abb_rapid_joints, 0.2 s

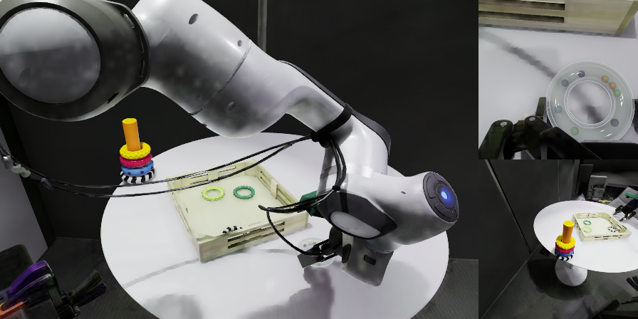R joints -20 62 -13 -73 52 112 49, 662 -222 6, 15 57 -81, 97 -26 -1, 85. Camera 183 -484 522, 60 64 -47, 73 -68 0
MoveAbsJ [-20.1,61.6,-12.7,-72.8,51.6,112.1,49.0], vmax, fine, tool0;
g_MoveTo 84.9;

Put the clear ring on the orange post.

MoveAbsJ [-19.8,59.5,-13.1,-74.4,51.4,111.5,49.3], vmax, fine, tool0;
g_MoveTo 61.8;
